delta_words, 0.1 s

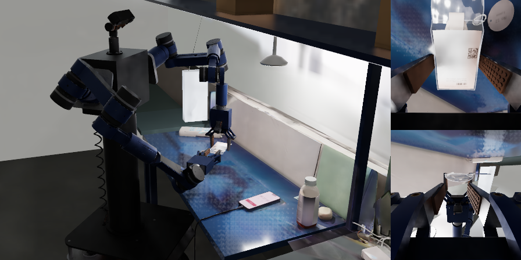R 75 714 1684, 40 1 92, -92 0 40, 38. L 109 733 1777, 0 100 0, -92 0 40, 68. Camera 843, 0 34 94, 100 0 0

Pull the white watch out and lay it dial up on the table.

R right 6 away 17 tipaway 0 open 2 L close 40
